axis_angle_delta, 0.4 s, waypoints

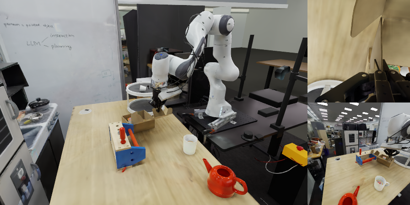R 521 83 158, -6 -22 -97, 97 23 -11, 3. Camera 904 944 610, -35 -85 -39, -92 38 0

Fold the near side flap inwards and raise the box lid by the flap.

position: 0.0 -3.7 1.6; rotation: 0.99 0.12 0.03 26.0; gripper: 0.0
